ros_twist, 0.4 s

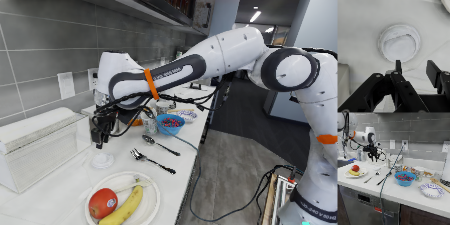R 690 351 103, 13 10 -99, -47 88 3, 42. Camera 202 643 491, 51 -76 -40, -79 -60 11

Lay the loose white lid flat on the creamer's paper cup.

twist: {linear: {x: 0.000, y: -0.002, z: 0.002}, angular: {x: 0.00, y: 0.00, z: 0.01}}
gripper: {position: 0.042}
